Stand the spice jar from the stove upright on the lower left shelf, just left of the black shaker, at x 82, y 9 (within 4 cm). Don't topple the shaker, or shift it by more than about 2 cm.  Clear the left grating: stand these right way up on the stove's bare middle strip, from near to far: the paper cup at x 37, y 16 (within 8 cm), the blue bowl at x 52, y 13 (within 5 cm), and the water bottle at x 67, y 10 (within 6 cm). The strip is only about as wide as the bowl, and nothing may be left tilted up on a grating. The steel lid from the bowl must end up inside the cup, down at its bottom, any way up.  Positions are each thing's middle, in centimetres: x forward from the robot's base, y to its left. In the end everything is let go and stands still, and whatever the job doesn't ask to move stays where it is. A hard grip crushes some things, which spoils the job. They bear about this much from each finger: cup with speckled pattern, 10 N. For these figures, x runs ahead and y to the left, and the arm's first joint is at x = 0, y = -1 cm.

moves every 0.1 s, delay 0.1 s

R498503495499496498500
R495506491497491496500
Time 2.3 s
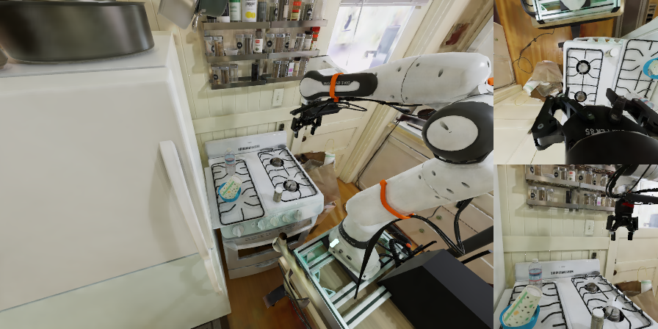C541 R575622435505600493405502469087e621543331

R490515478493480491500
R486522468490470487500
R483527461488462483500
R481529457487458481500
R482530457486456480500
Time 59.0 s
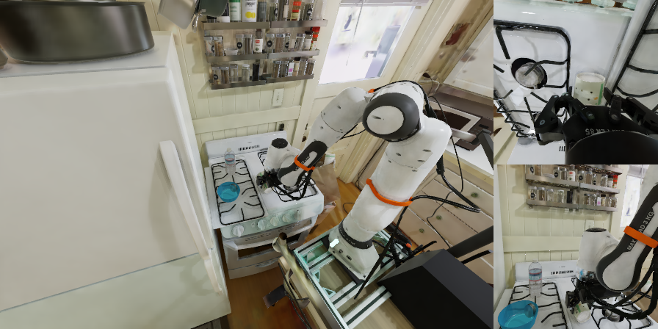C541 R532695418495599515406500467075e598547359

R501499499
hold
hold
hold
hold
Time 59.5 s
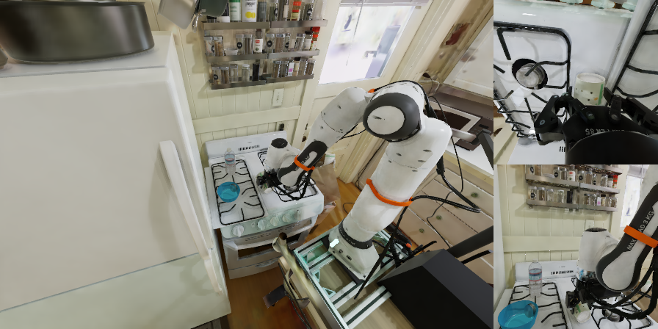C541 R532695418495599515406501467075e598547359

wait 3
R501494500
R501488500
R501471500
R501457501
R501445501501501500477
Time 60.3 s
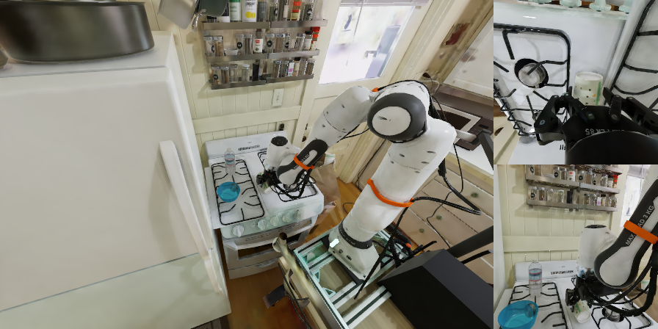C541 R532691417496599514406501467075e600546356

R500438501501501501477
R490445497498506501479
R480453493495511502489
R462469488491520502500
R447483487487528503500
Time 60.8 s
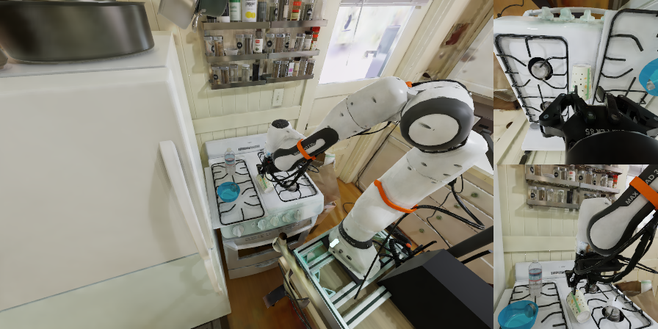C541 R529671416495599512404499474051e608543344

R437492486485533503500
R431499488483536502500
R429503490482537502500
R428504492482538502500
R428505494482538502500
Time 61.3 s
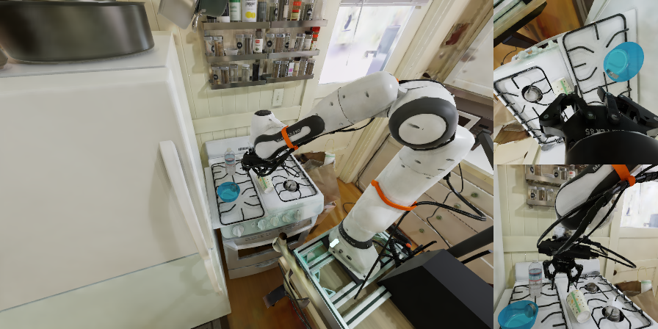C541 R508664406492600495401493513051e602545348

R429504494482538501500
R439510496485532501500
R449517497487526500500
R466525501492518499500
R479529503495512498500
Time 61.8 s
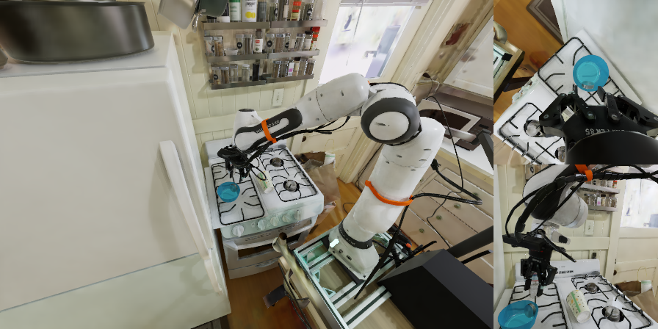C541 R487663399485597480413496549051e592549357

R487526506498508499500
R490521508499506500500
R491515510500505500500
R492511510501505500500
R492509510501505500500
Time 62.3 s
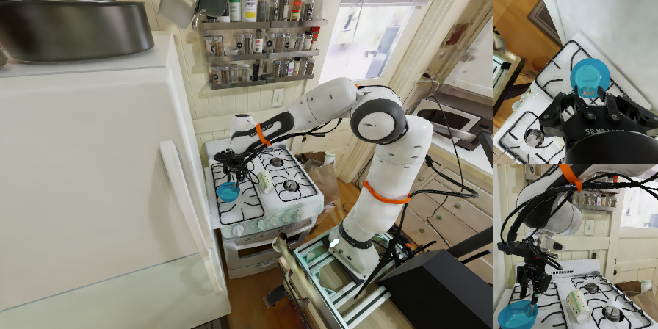C541 R484669398485596477415500553051e588551361

R493509510501505500500
R493510510501505500500
R494510510501505500500
R495510510501504500500
R497507508
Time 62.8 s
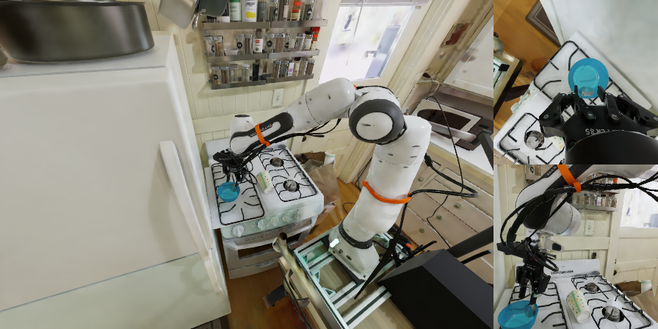C541 R483670399484596478416499555051e587552361

R499504506
R501501505
R502499503
R502498501
R502499500
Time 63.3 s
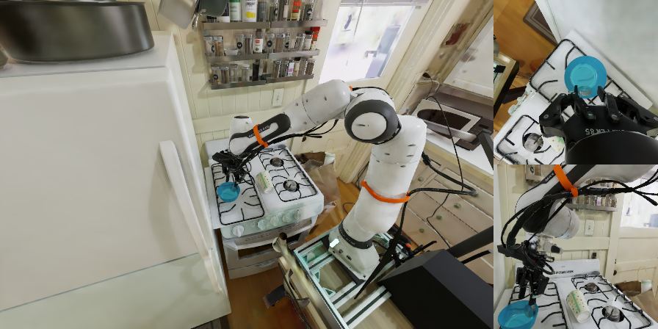C541 R482671400484596478418499557051e585553363

R502499499
R502499499
R502499499
R502499499
R502499499
R502499499
R502499499
R502499499
R502499499
R502499499
R502499499
R502500499
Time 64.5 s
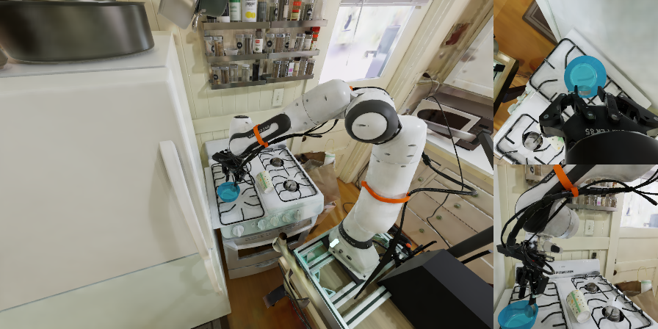C541 R482671401484596479417499556051e585553363

R502500499
R502501499
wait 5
R500503499
R499506499500498500500
R499513498500497499500
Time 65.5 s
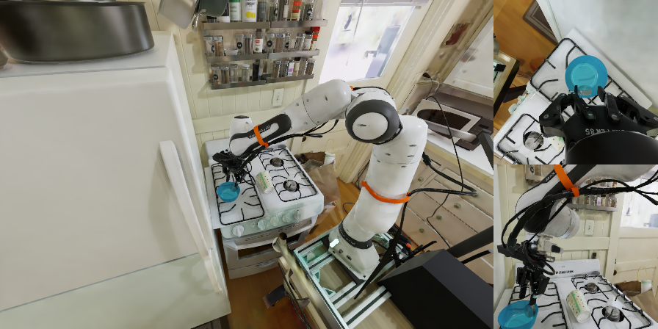C541 R482671400484596479417499556051e586553362

R497519498501495499500
R496517499500496500500
R494519500500496500500
R493520502501496501500
R492520502501495501500
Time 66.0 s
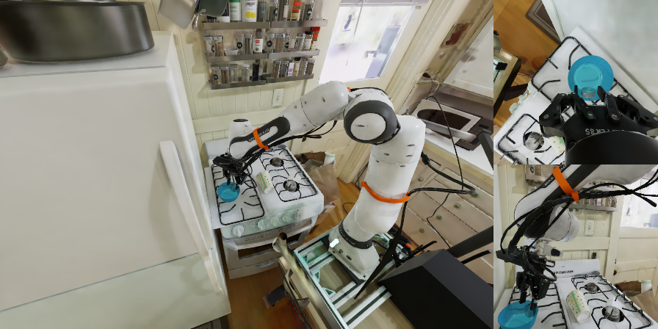C541 R484675398487597478416501554051e585553363

R492516503501496502500
R492515503500496502500
R492514503501496502500
R492515503501495501500
R492514503501495501500
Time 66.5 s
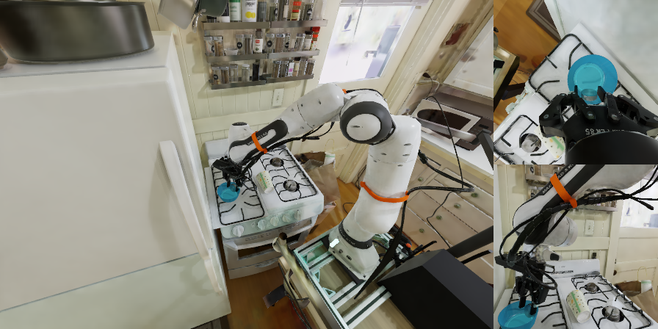C541 R483679398488597479415501552051e583554364

R492514503500496502500
R491513503500496502500
R492511504500497502500
R492509504500497502500
R491507504500497502500
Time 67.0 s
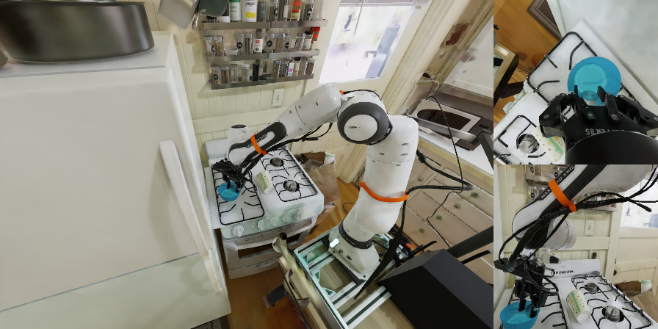C541 R484681397489597478414502550051e582555365

R491506504500497502500
R491506504500498502500
R491506505500498502500
R492506504
R493504503
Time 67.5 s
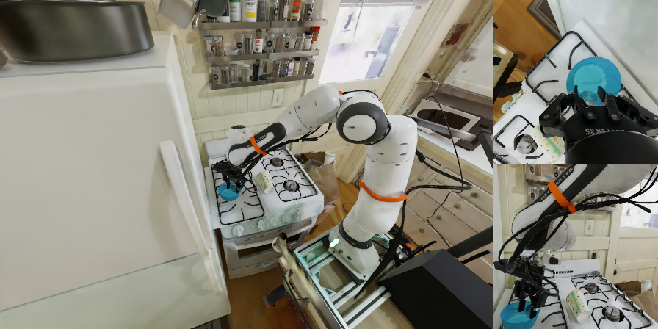C541 R483682398489597479413501549051e581556365

R495502502
R497500501
hold
hold
R501498499
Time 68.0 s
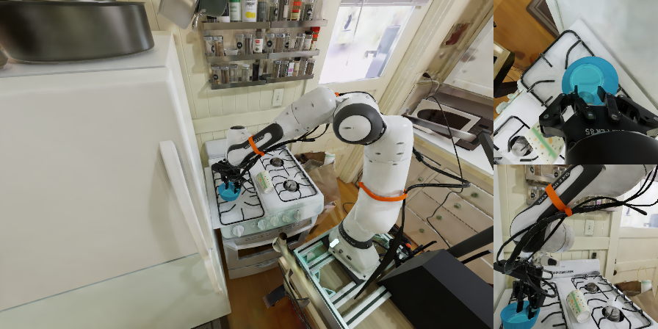C541 R481683399488597478413500548051e580557367

R502499499
R502499499
R502499499
R502499499
R502499499
R502499499
R502499499
R502499499
R502499499
R502499499
R502499499
R502499499
R503500500498501501500
R505501502495503503500
R506502504493504504500
R506502505492504505500
R505502504493503504500
R503502502493503504500
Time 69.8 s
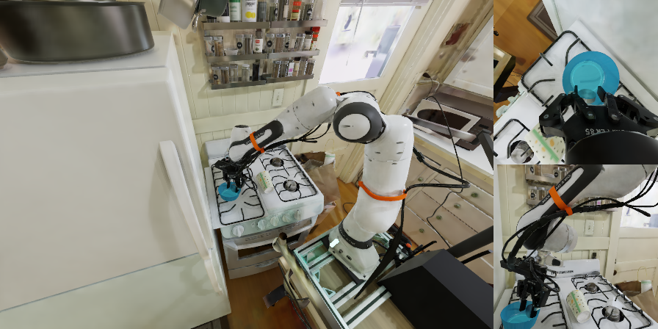C541 R483683401484595473415500552051e581557368

R502503500493502503500
R500502498495501502500
R499503498496500501500
R498503497
R498503497
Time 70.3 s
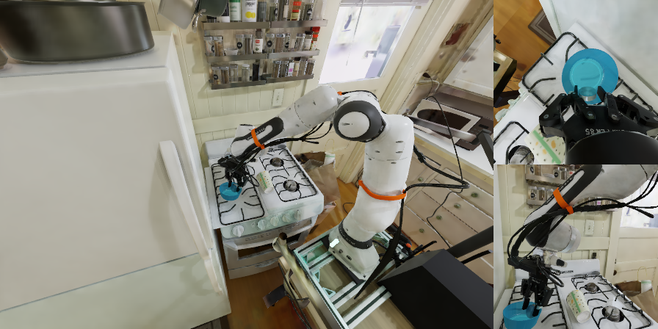C541 R484683402481593469416501555051e582557370

R498503498
R498503498
R498503499
R497503500
R497502500
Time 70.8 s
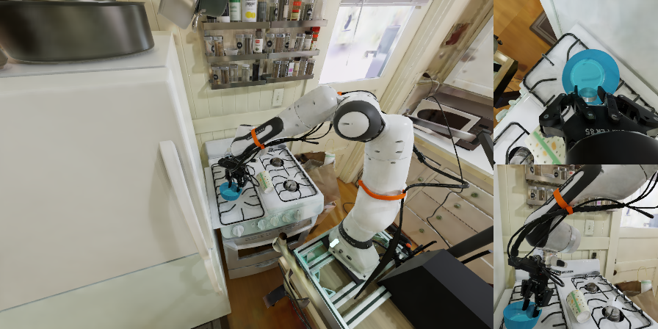C541 R484684401481593467416502554051e582557370

R497500501
R497499501
R498499501
R498499501
hold
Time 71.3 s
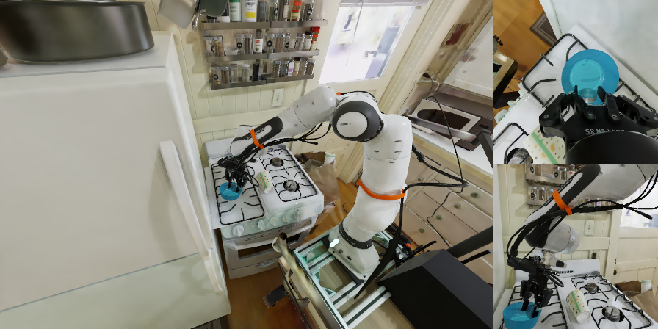C541 R484684401481592467416502554051e582558371

hold
hold
hold
R501500500501500500460
R501500500501500500460
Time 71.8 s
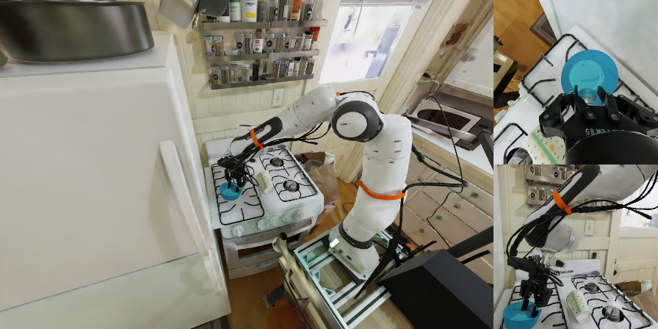C541 R483684401480592467416502554050e582558371

R501500500501500500460
R501500500501500500460
R501500500501500500460
R501500500501500500460
hold
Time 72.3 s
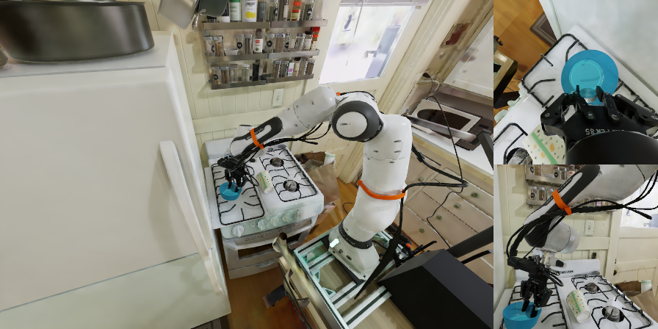C541 R483684401480592467416502554044e582557371

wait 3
R501497500
R501494501
R502485502
R502476503
R504462504
R507451505
R514452512497503495490
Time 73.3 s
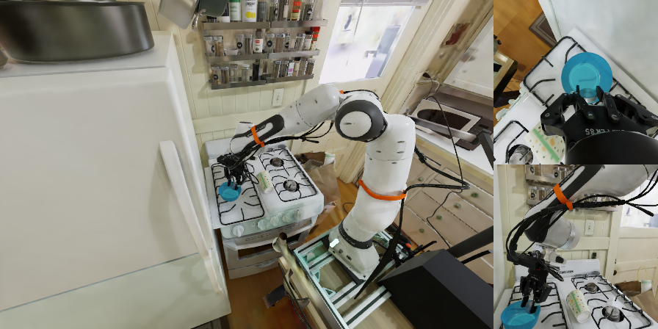C541 R483679402479592468416500554044e583556369

R522457520495507491490
R534474533492512484490
R542489543490515478490
R546500550488517474490
R545506553487518472490
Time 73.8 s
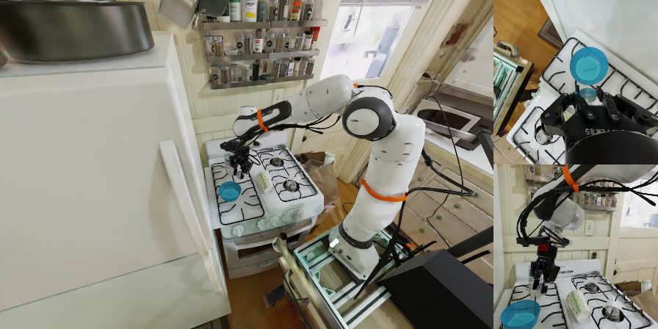C541 R493666410488592463422515561043e587554369

R542510555486519471490
R540511556486519471490
R540511557486519471490
R540510557486518471490
R535513552487516473490
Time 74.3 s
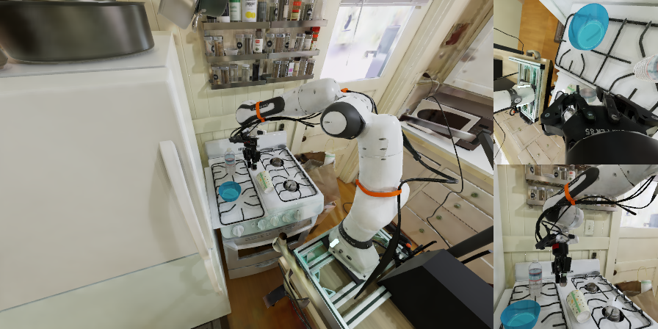C541 R511667427508585448448548571043e582565382

R531517547488514475490
R522526536489511479490
R515533526490508483490
R508540516491504487490
R504543509492502490490
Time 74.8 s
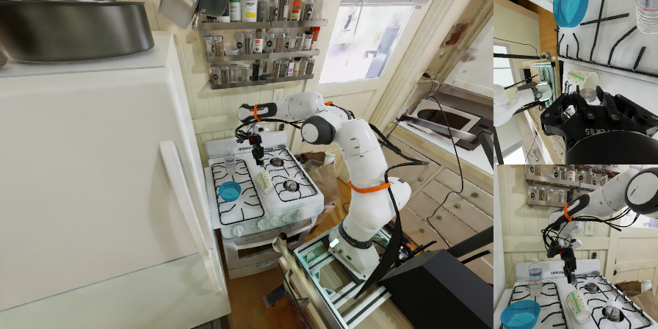C541 R522674439518572433472569567043e577583398

R501540505493501492490
R501534504494501493490
R500524504496501495490
R500516504497501496490
R499507504498501496490
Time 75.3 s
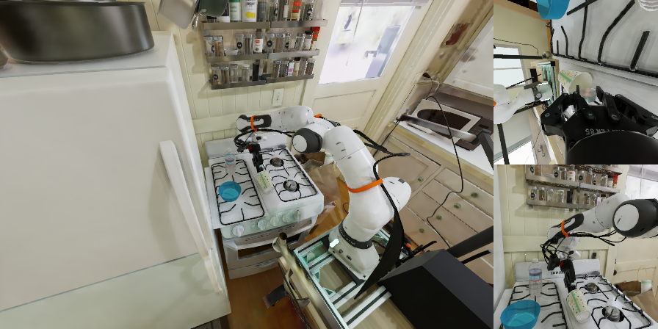C541 R522688440522565427477576561043e573598404

R499501504499501497490
R499499504500501497490
R500499503500501497490
R500499502500501497490
R501500501499501497490
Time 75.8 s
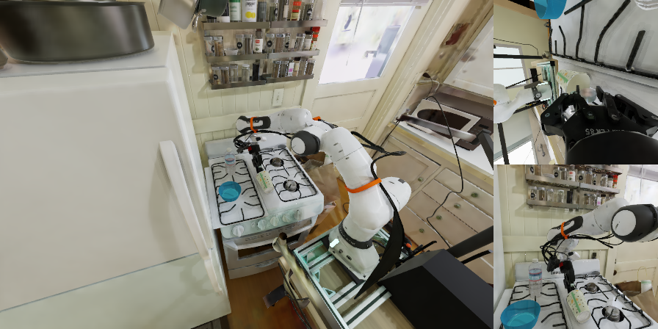C541 R522689440522565427477576561043e573602404

hold
R500502501
R500502501
hold
hold
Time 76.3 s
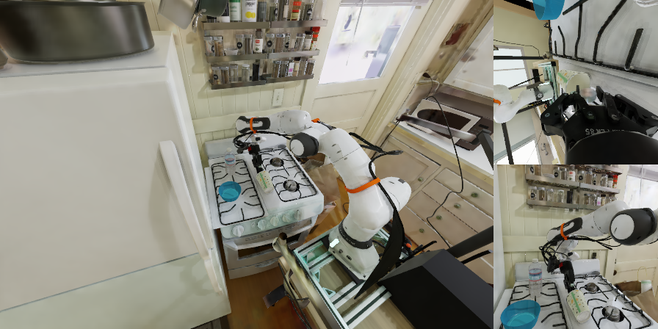C541 R522689440523563426480577560043e572604405

hold
hold
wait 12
R502500497499500499490
R503502494497500499490
R504504489495500498490
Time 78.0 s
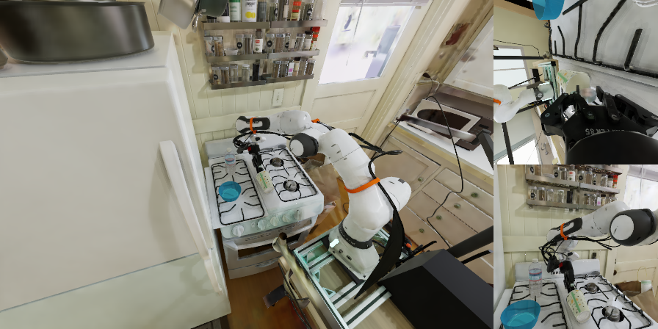C541 R522689440524563426480578560043e572605405

R505507486493501498490
R505509485493501498490
R504510485493502499490
R502509485494502499490
R501507485495502500490
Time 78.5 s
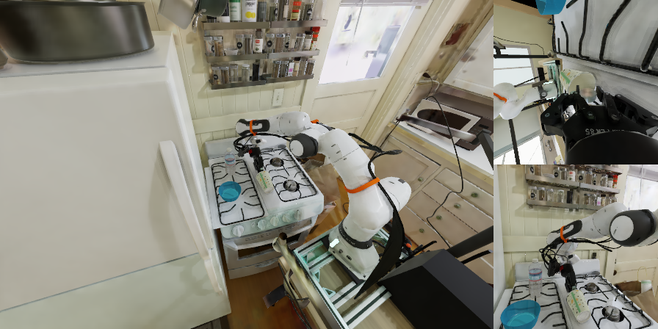C541 R525691436526558423482582555043e572605405

R500504487496502500490
R499502489497502501490
R498499493499502501490
R498496495500502502490
R499491496505503504490
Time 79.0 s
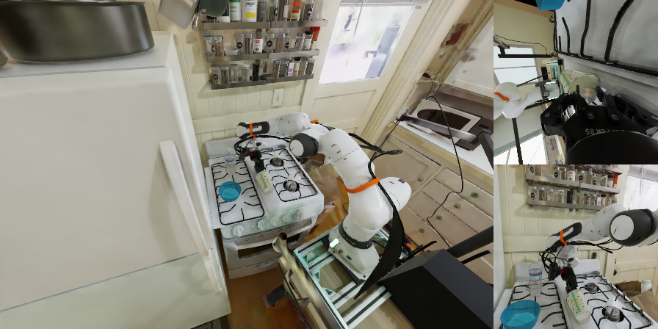C541 R527692432528554421484584551043e572604405

R500488497510503505490
R501484494516502507490
R503480491521501508490
R507479487524500509490
R511479483527499509490
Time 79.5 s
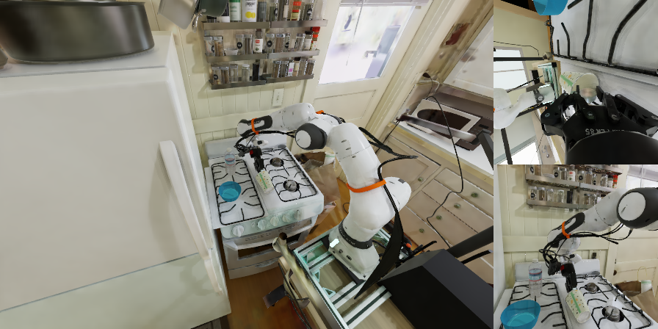C541 R524689432522567429480574564043e575589399

R514481482526499508490
R517483481524499507490
R516488484519500506490
R514492489514500505490
R511497495509501503490
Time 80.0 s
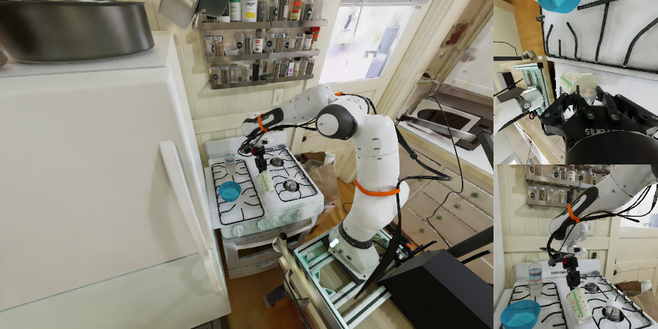C541 R526683427516585450473553581043e582565384

R508500500506501502490
R505502504504501501490
R502502506503501501490
R500501506503501501490
R500500505
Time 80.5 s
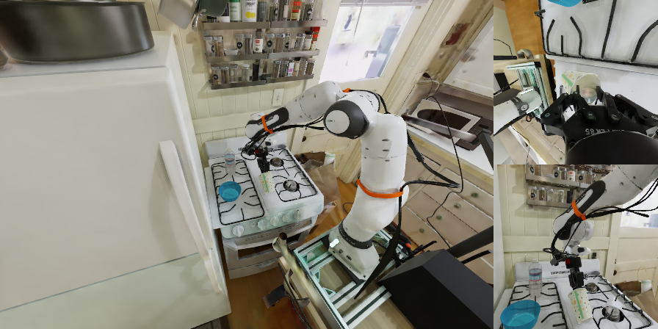C541 R528683426515588454472548583043e585560379

R499499503
hold
hold
hold
hold
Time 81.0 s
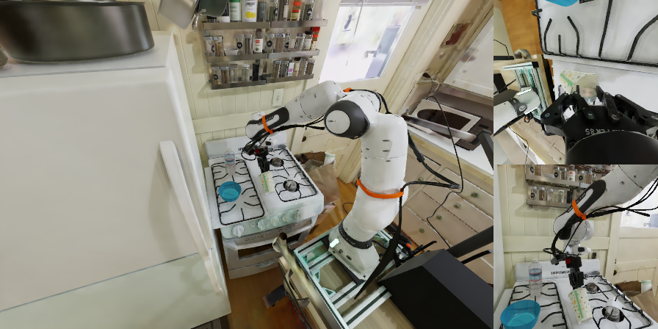C541 R528683427514589456472546584043e585560378

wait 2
R499500500500500501514
R499500500500500501508
R500500500499500501508
R500500499
hold
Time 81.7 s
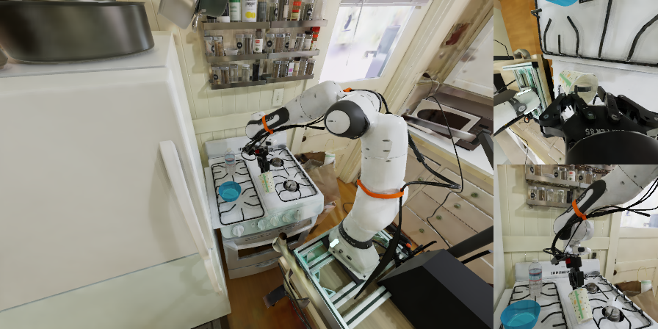C541 R528683427514589456472546584051e585560378

hold
hold
hold
hold
hold
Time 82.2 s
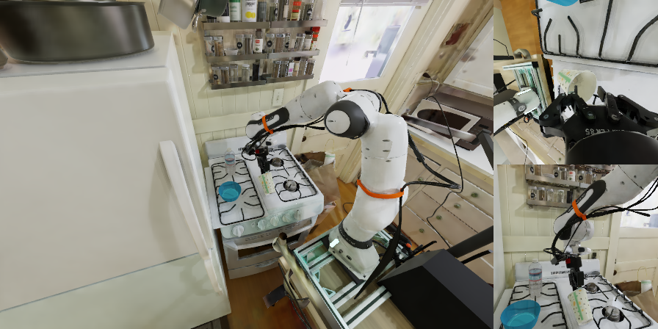C541 R528683427514589456472546584051e585560378

hold
hold
hold
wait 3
R500498496500499499463
R501495492499499499463
